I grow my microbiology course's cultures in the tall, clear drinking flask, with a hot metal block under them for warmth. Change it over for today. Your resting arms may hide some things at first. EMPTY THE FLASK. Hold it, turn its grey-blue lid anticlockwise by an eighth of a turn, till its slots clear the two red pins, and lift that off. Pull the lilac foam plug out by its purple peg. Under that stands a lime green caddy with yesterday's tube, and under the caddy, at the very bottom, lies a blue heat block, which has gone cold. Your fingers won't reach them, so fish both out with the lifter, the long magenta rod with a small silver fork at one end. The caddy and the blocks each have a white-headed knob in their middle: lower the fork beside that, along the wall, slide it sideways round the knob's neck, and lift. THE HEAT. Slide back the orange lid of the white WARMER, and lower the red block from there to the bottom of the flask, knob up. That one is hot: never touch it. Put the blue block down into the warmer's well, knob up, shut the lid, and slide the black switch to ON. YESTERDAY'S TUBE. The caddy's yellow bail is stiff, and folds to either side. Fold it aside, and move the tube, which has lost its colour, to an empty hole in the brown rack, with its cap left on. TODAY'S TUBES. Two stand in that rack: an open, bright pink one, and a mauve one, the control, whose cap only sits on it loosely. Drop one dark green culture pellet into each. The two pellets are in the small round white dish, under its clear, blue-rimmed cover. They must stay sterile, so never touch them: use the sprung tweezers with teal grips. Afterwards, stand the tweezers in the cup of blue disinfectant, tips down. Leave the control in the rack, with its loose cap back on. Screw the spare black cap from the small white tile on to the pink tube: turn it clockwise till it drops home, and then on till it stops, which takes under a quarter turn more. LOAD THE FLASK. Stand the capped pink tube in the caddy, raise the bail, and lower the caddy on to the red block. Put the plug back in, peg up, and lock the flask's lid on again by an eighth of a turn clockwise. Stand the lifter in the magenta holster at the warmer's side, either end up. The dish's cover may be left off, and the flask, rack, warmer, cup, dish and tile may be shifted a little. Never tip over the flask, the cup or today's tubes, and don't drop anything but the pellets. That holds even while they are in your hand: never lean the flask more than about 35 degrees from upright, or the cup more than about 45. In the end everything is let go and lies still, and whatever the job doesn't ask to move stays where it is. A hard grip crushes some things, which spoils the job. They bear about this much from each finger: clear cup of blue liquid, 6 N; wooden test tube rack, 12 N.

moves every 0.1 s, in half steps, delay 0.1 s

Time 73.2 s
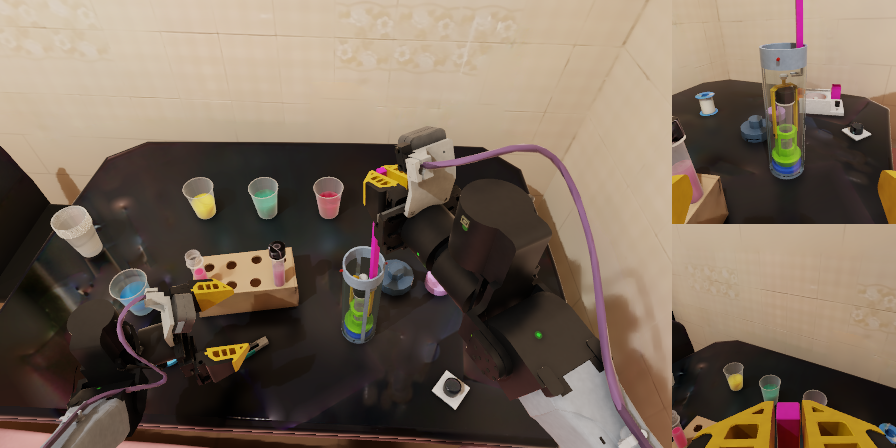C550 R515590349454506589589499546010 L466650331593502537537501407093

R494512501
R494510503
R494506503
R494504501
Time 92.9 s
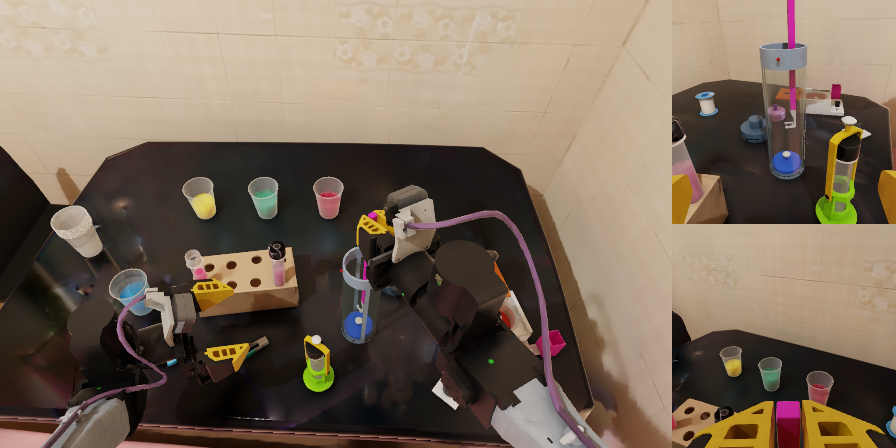C550 R514613350454504589589500546010 L466650331593502537537501407093

R502544496
R502540496
R502530498
R502526498498500500492
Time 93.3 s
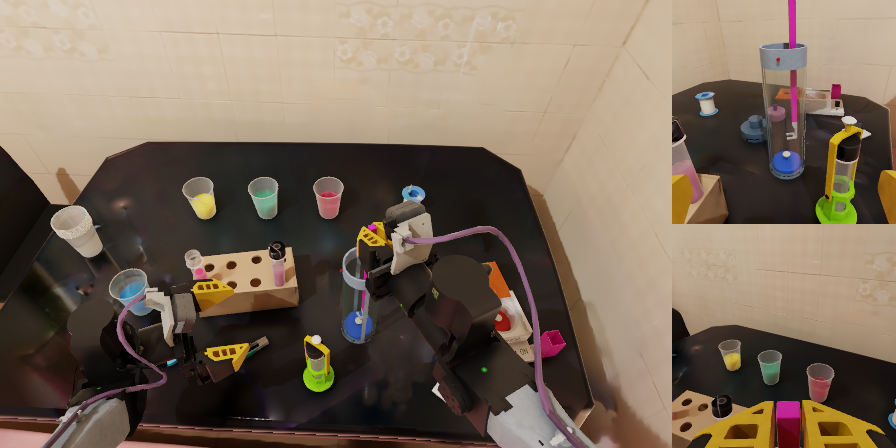C550 R514619350454504589589500546010 L466650331593502537537501407093

R502526496
R502530496
R502536496
R502536498496500498492
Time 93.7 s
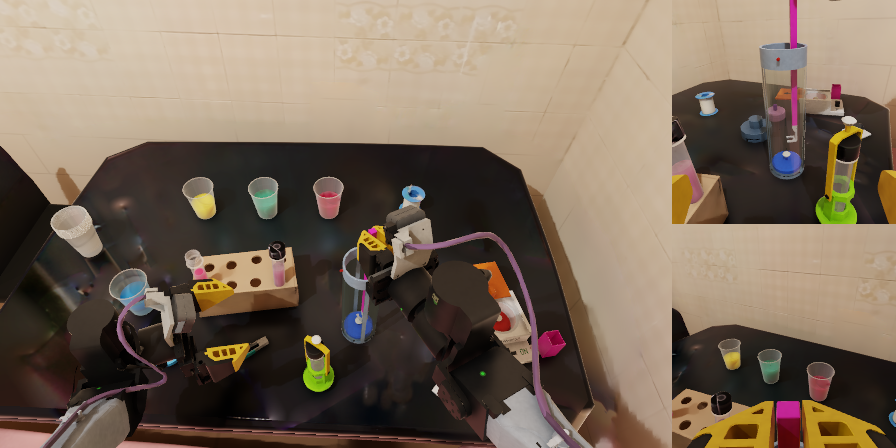C550 R514620350454504589589500546010 L466650331593502537537501407093

R502528498
R502520498
R502518498
R502518498
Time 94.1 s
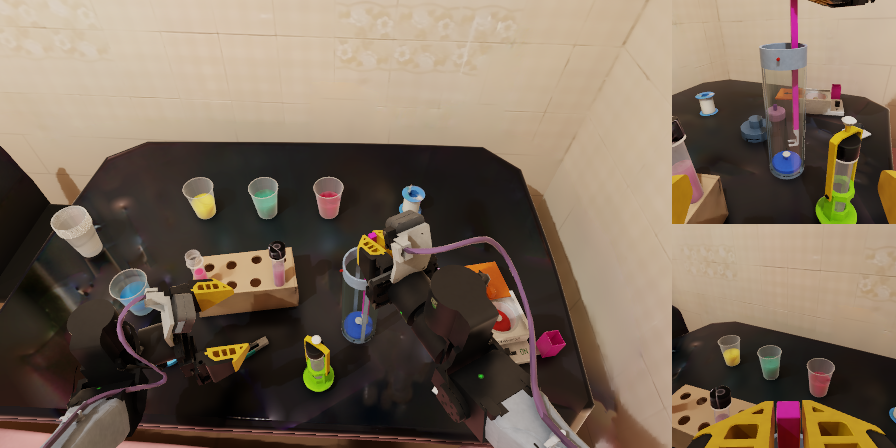C550 R514622350454504589589500546010 L466650331593502537537501407093

R502518498
R500516500
R500510500
R500504500
